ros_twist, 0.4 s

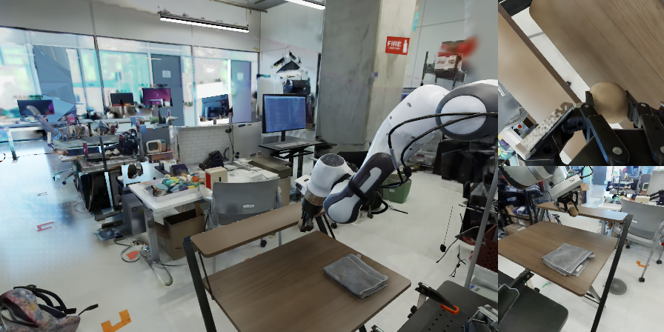R 756 -12 159, 43 -15 -89, -66 62 -42, 41. Camera 96 694 676, 79 -54 -28, -56 -83 0

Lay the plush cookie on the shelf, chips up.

twist: {linear: {x: 0.002, y: 0.017, z: 0.043}, angular: {x: 0.57, y: -0.24, z: -0.36}}
gripper: {position: 0.001}
